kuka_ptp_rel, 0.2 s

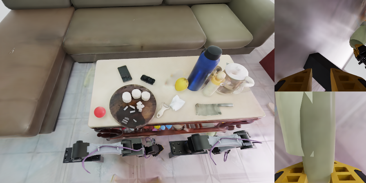R joints -88 187 79 34 -17 -42, 56 -633 65, 29 -25 -92, -69 -73 -2, 16. L joints -86 206 121 47 -3 -113, 47 -217 71, 12 -78 -61, 43 -51 74, 19. Camera -107 -3 1290, 53 -3 -85, -6 -100 0

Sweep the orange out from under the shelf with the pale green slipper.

R: PTP_REL {A1 0.41, A2 0.64, A3 -2.10, A4 4.34, A5 0.39, A6 2.68}
R: GRIP(0.5)
L: PTP_REL {A1 0.23, A2 -0.09, A3 -0.19, A4 0.02, A5 0.40, A6 0.23}
L: GRIP(18.4)
